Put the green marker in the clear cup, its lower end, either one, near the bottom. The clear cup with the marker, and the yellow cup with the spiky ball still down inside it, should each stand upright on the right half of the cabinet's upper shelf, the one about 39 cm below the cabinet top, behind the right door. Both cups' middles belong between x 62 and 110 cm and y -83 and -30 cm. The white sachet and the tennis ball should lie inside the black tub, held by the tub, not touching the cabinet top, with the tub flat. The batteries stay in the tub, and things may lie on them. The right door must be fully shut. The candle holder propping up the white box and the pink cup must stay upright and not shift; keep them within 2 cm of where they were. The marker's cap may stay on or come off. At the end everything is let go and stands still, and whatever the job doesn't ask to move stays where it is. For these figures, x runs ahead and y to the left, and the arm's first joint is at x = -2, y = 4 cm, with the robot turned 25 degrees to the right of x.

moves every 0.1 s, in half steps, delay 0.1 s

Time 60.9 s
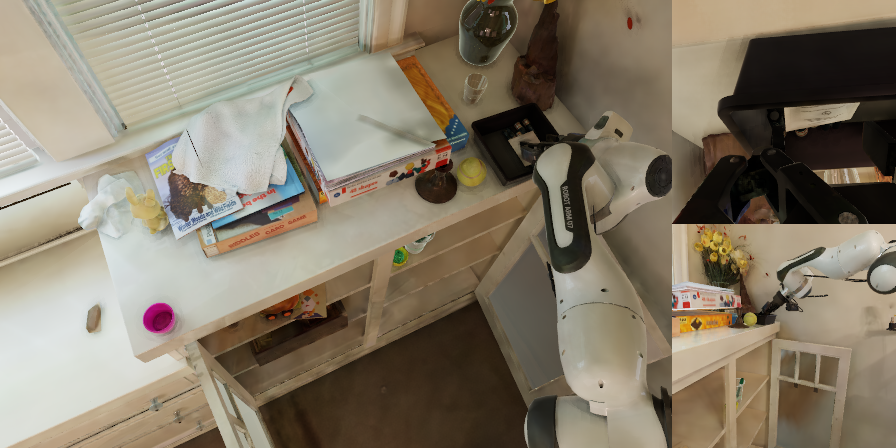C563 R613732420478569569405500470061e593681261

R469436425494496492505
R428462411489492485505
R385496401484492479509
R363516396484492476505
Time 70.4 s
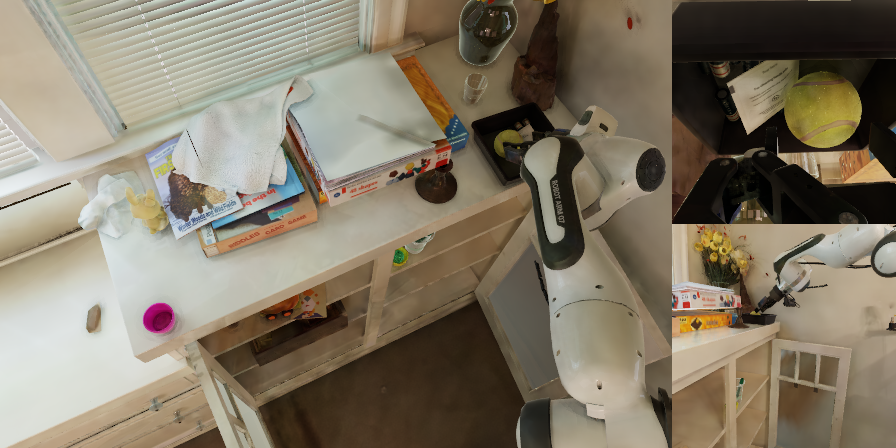C563 R602725415473569567408501462070e588671258

R604488373
R621514359
R628532354493502499500
R628536354491502498500
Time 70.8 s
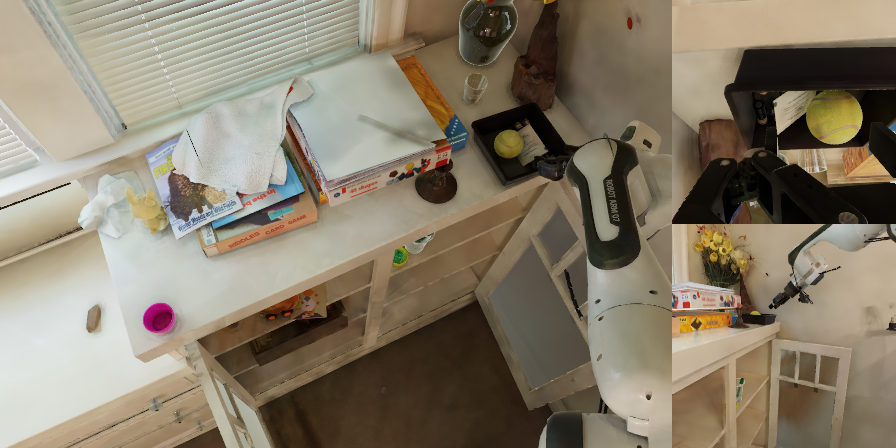C563 R619725399474571566407501462070e589656251

R625540357490502494489
R619540362488502493489
R615548367485502487480
R614554371482504485489
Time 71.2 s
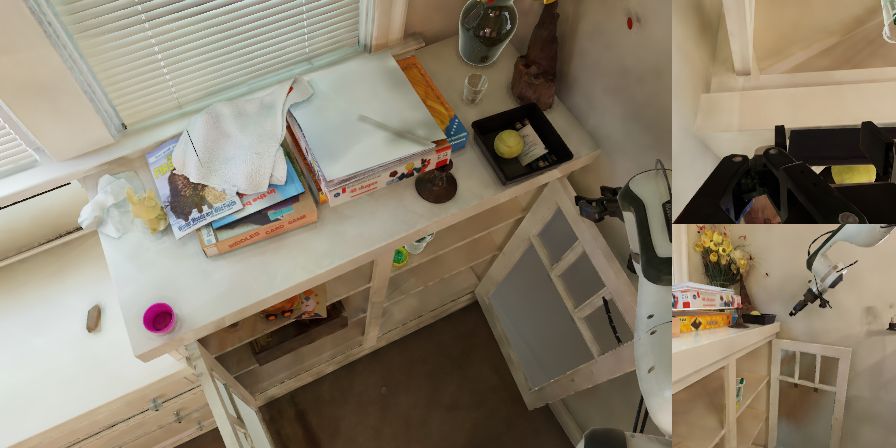C563 R638733379478575562407502464058e593647244

R615560372477504481478
R621564374475504479488e522480480
R624564377475504477477e523486485
R627564380475506477486
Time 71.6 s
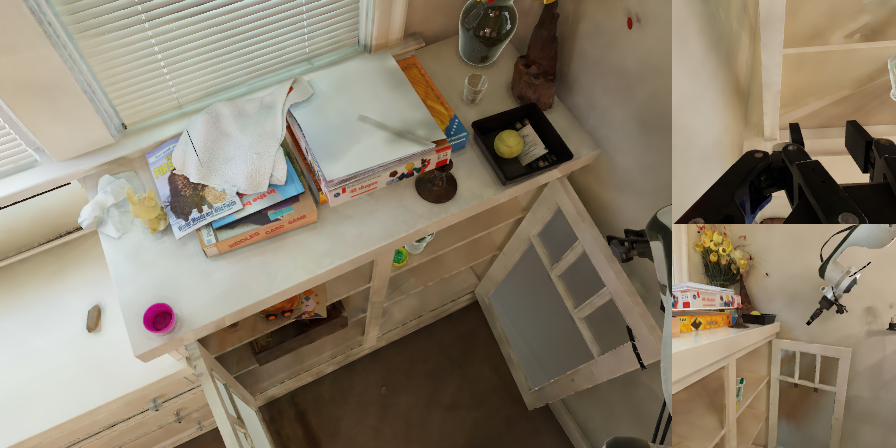C563 R653745360486583553406506465036e595643241

R629562381474506475476
R630562382475506474484
R628562388477506475481
R628568394477506475490
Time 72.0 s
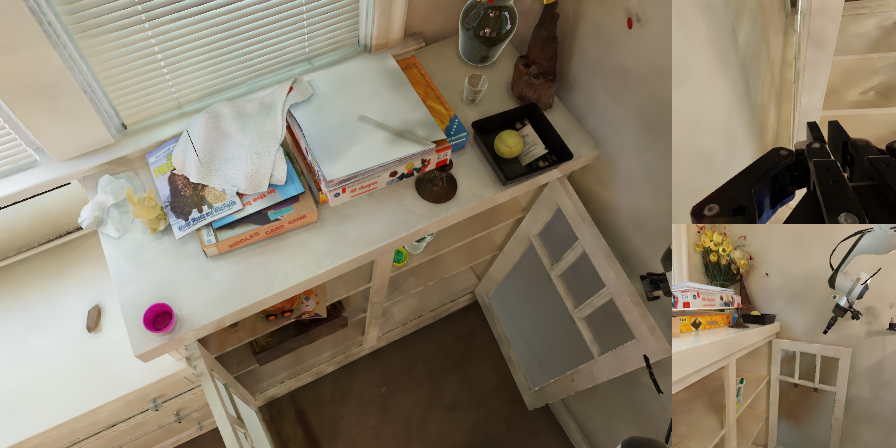C563 R669756341496590543406511467011e598643241

R606578424481504479489
R583590454486502483500
R555598484490502487500
R539604507495502491500
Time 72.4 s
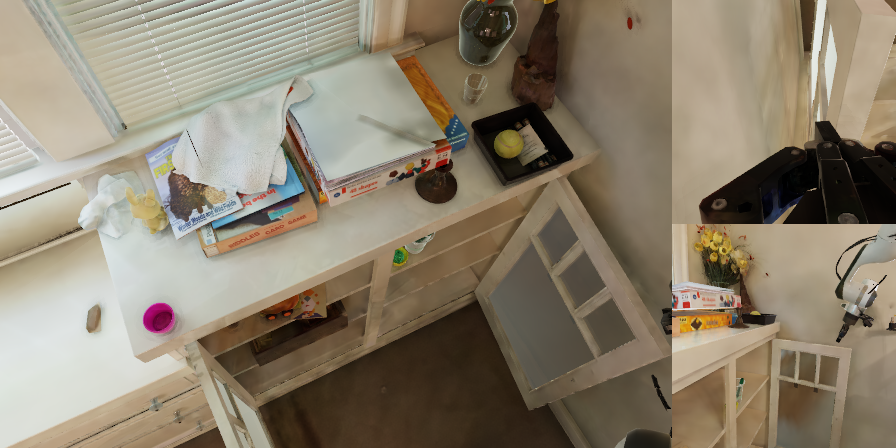C563 R679768328502593536407514466000e599646243

R511580512498500493500
R494550510
R467522509500498497500
R443502502500498500500
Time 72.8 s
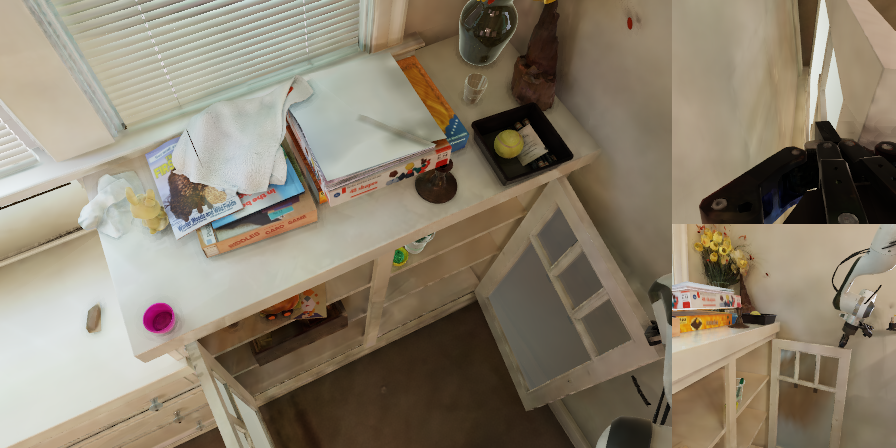C563 R676779327503594533407515465000e599650246

R500500500
R500500500
R517500504
R523500504
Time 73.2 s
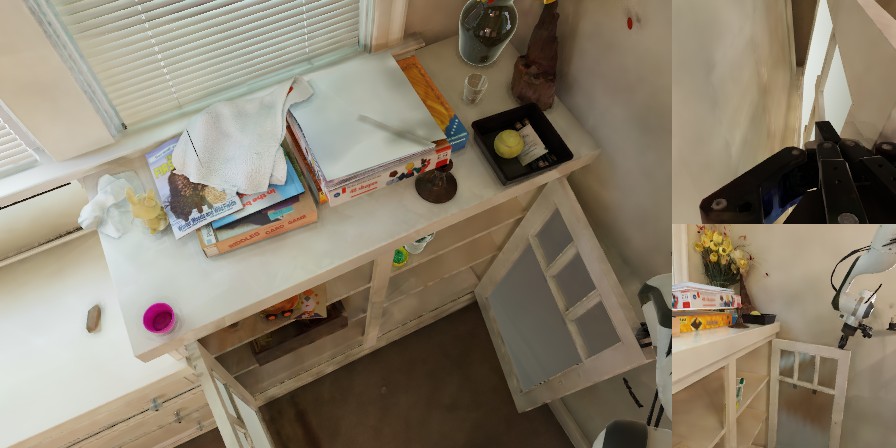C563 R672779326502594533408514464000e598649246

R523500504
R517498504
R512498505
R502496504
R491496505
R479494503
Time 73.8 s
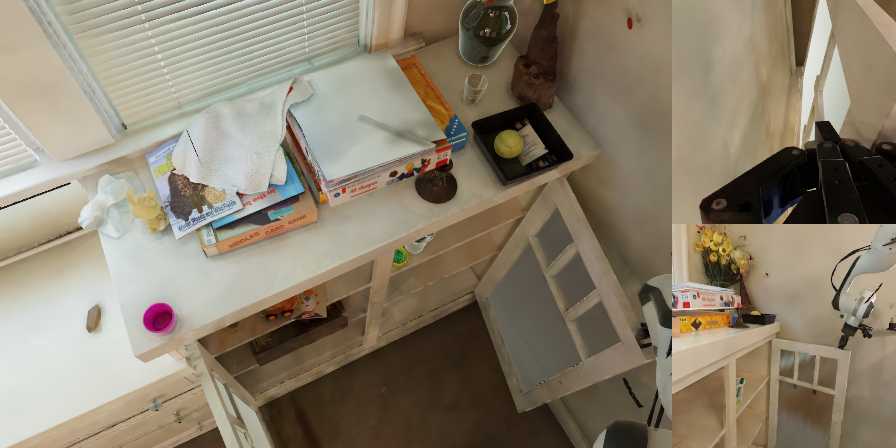C563 R671779325501594533408514464000e597648245

R469494503500502497500
R455494501498500499500
R445494501
R433494499499498502500
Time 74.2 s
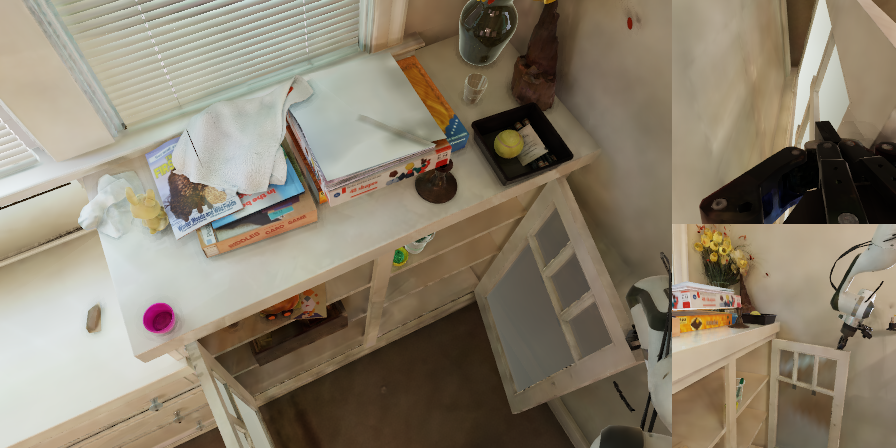C563 R664779324501595532409514461000e594646244

R425494499497500503500
R413494500497500503500
R404494503496500502500
R394492508497498503500
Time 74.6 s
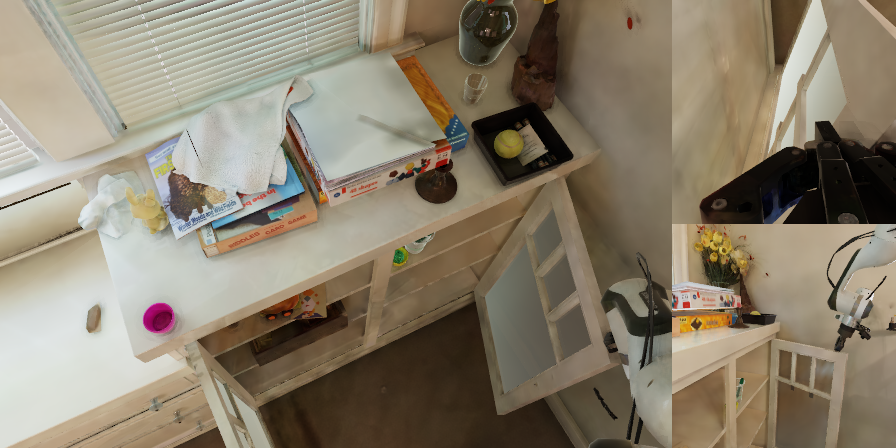C563 R650779323498595531410512458000e589643241

R385492513497496503500
R375492521500494503500
R370490527502494504500
R368490538505494504500
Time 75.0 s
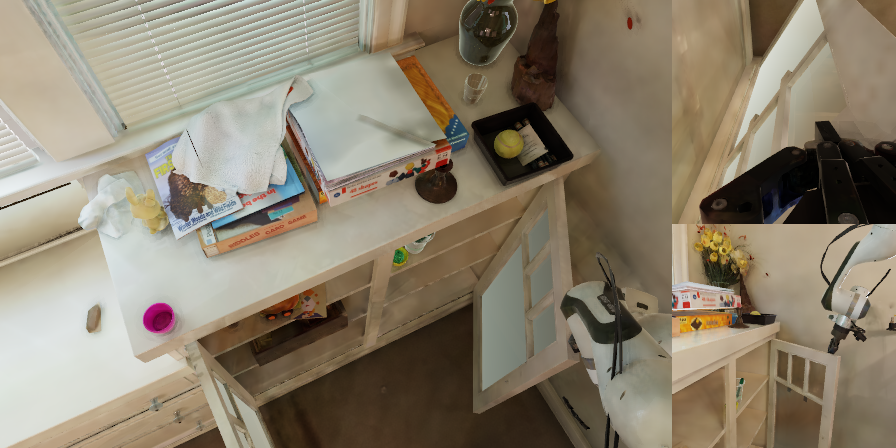C563 R629780324494595530413509452000e583640238

R368486548506496505500
R371484564506496505500
R373482574506498505500
R379482589508498506500
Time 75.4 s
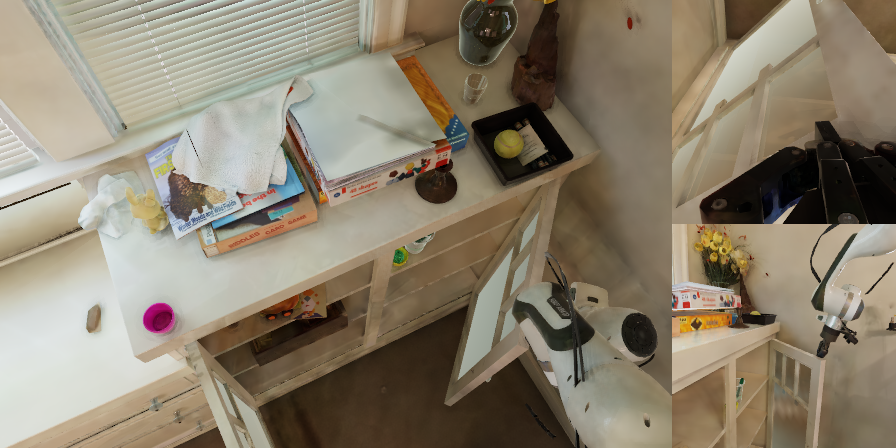C563 R606780328489595530416507446000e577639236

R383484602508498506500
R389486616511496509500
R396494627512496510500
R407502633515496513500
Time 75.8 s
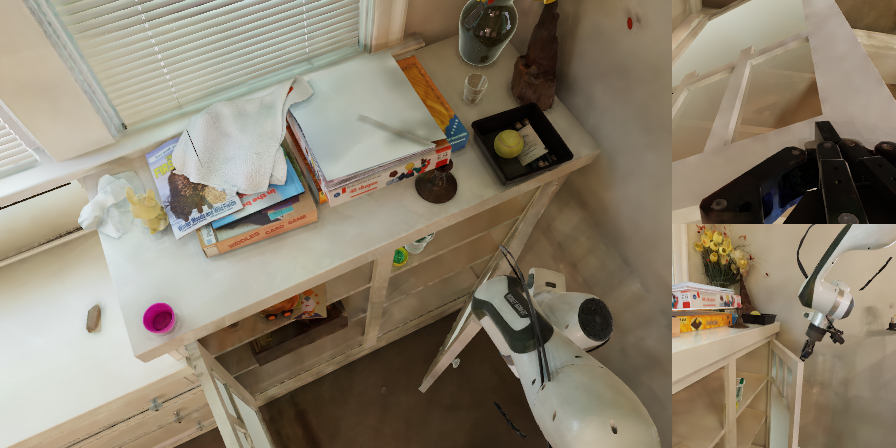C563 R586777337483593533419505442000e573641236

R414508637517498514500
R424510637517498517500
R434512638517496517500
R445510634517494517500
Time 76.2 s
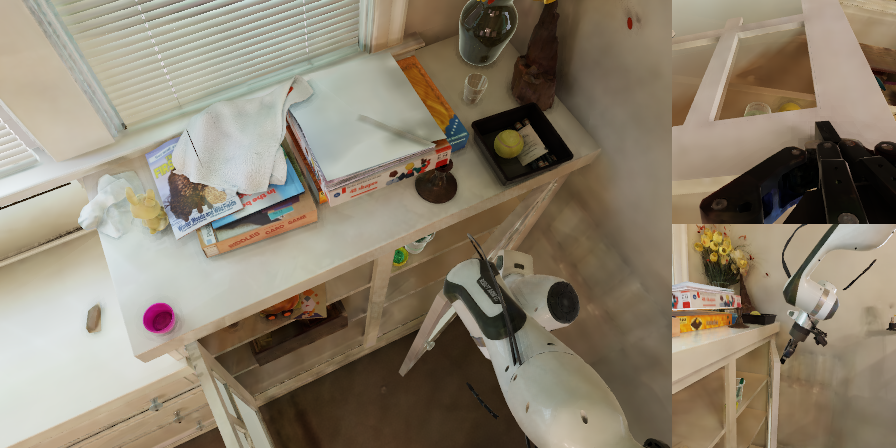C563 R570777350475589538420504440000e570646240

R453510630517494517500
R461508624516496518500
R465508619514496517500
R471508612513496516500
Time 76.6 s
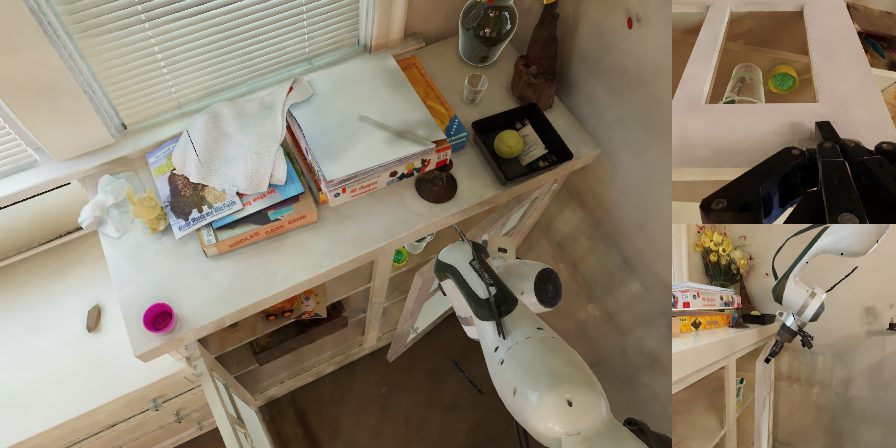C563 R562777361467584543423502437000e570652245

R475508604511496515500
R484508591510498513500
R489506582509498511500
R498506571506500508500
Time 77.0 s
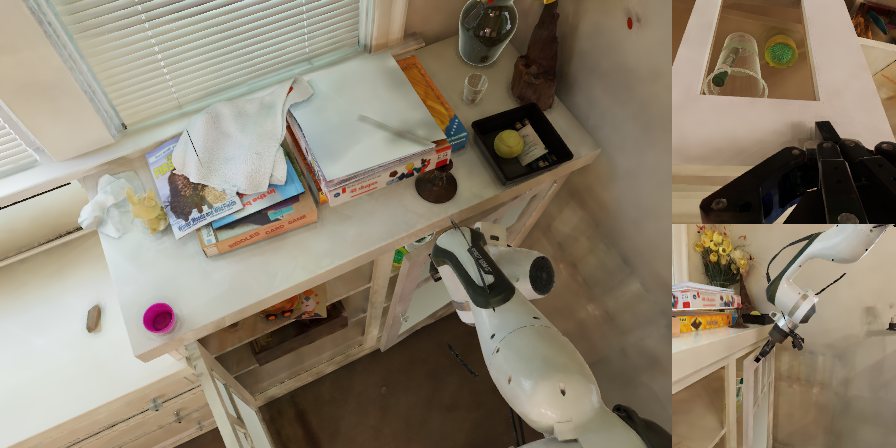C563 R557777369462581545424500435000e571657249

R501504564505500507500
R502504559503500505500
R505504556503502505500
R506504552
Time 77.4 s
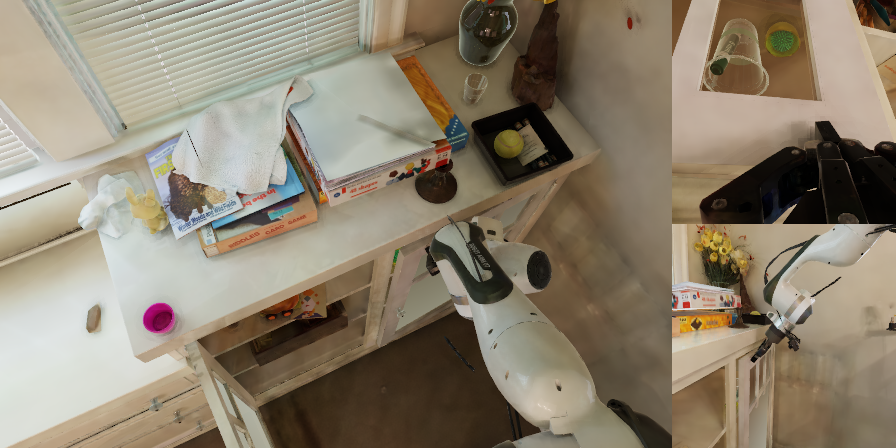C563 R556777372461580545425501434000e571659250

R507506550
R508506546
R509504542
R511504540
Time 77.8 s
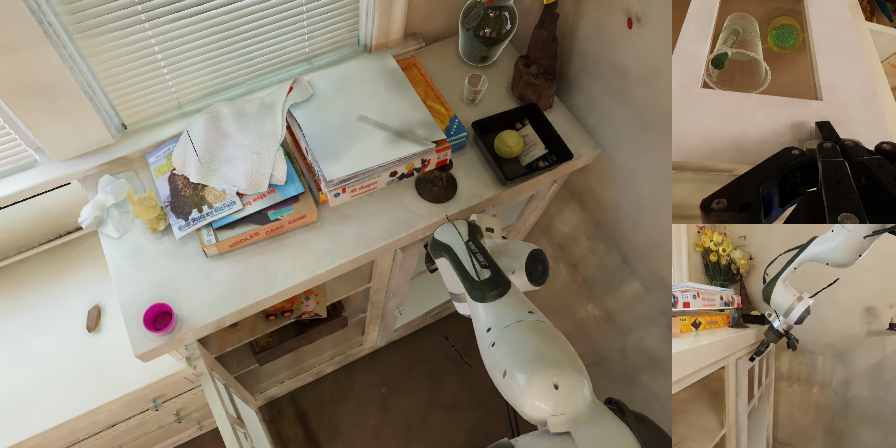C563 R555778374461580546425501434000e571661251

R512504539
R510502537
R506496534
R497488529
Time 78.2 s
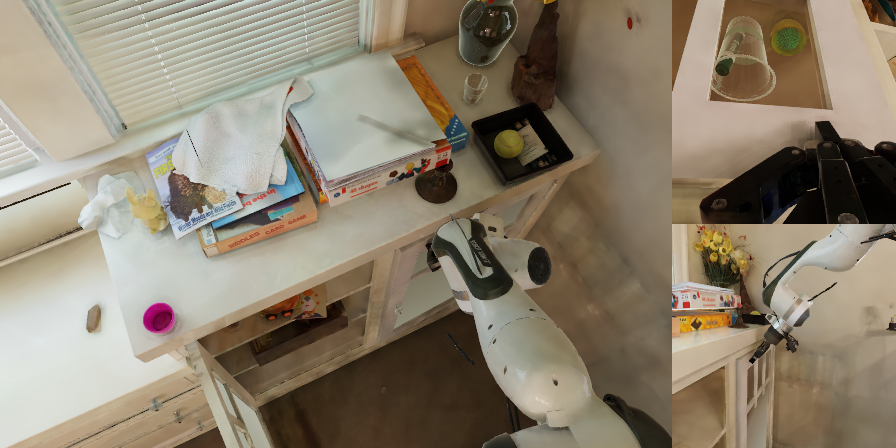C563 R557780376460579546424499435000e571663252

R493484520
R491484511
R491484511
R491484511
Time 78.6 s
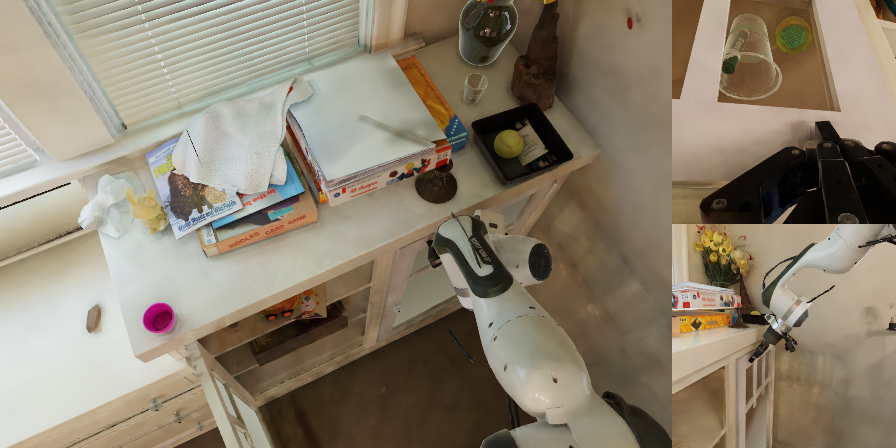C563 R557780377460579546424499435000e572664253

R501474493
R508464475
R518454457503500500515
R526444438503500500515
R529444425503498500533
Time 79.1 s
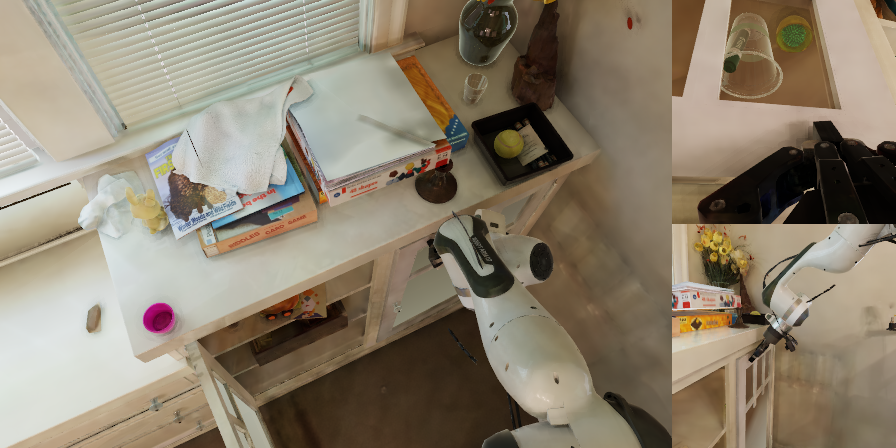C563 R559778377460579546423499436012e572662252

R530446418503498500524
R528450414503498500540
R525454411501498498536
R525456411501498498540
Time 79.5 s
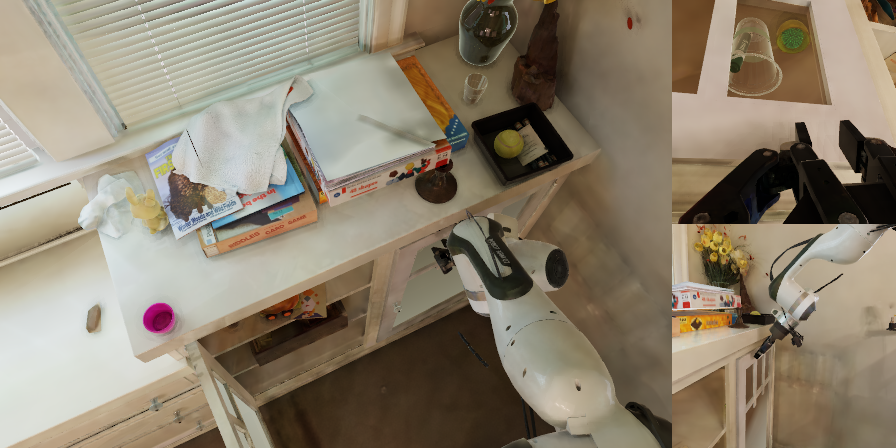C563 R562773371460579546424499436038e574655249

R522458411501498498540
R521462419501498498540
R519466425501500498533
R516472438501500498524
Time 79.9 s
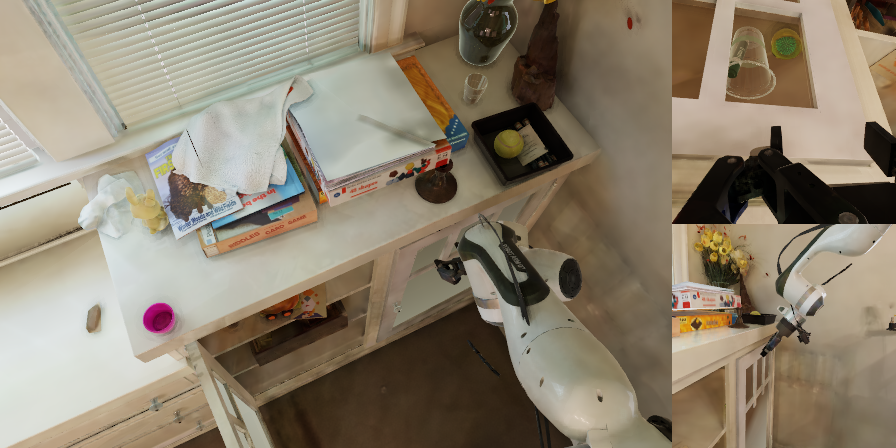C563 R565769365460579546424499435073e576649245

R510478448503500500516
R508484457504498498507
R507486461
R505488463
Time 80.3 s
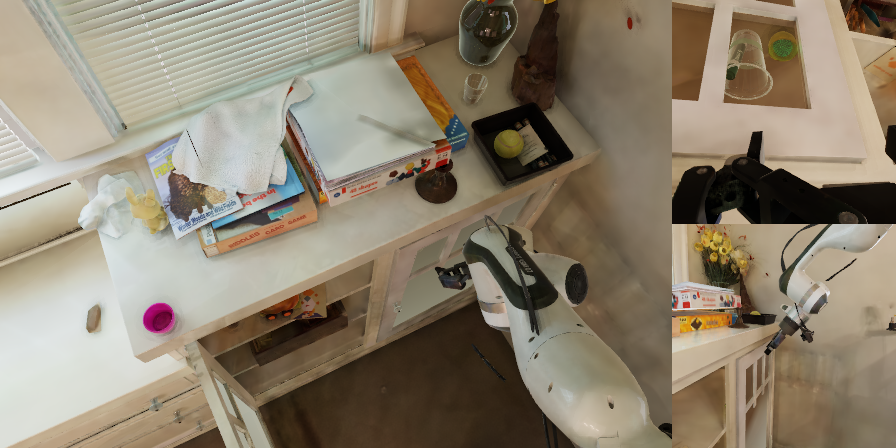C563 R565768363459579546424498435088e576647243

R507486464
R506488465
R503494469
R501502474
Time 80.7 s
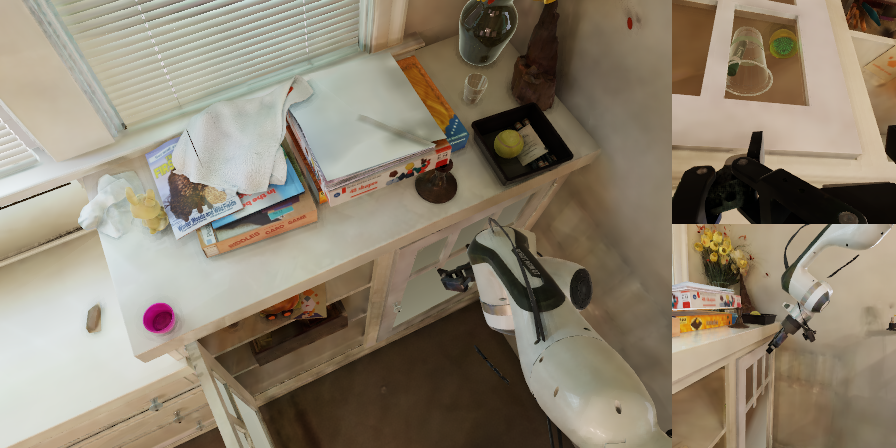C563 R566766361459578548424500435088e577645241

R499508483
R496510492
R497510500
R499506504
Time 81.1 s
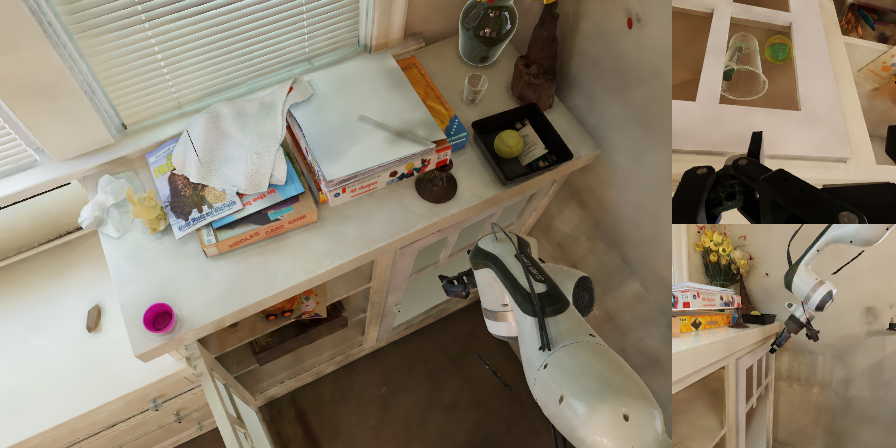C563 R566766357460579547424500435088e577643240

R501504508
R504504508
R502504507
R501504508
R501504508
R501504508
R501504508
R501502508
R502502507
R502502507
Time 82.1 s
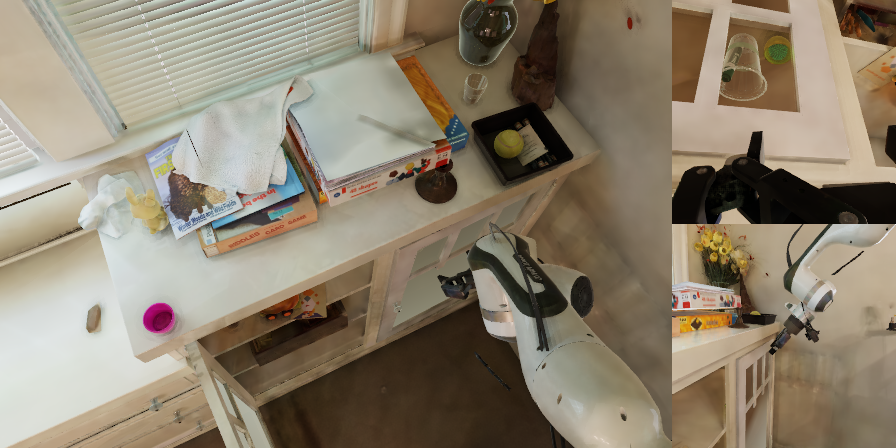C563 R566767358460579547424500434088e577643240

R502502504
hold
hold
hold
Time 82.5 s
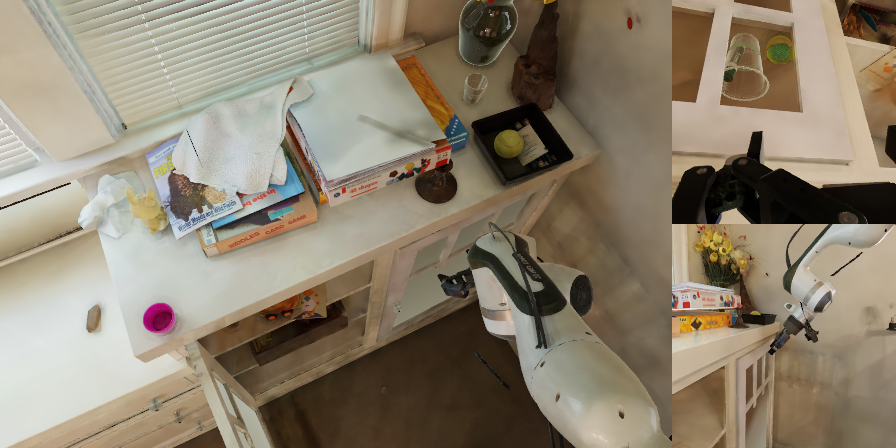C563 R566767359460579547424500435088e577644241

hold
hold
hold
hold
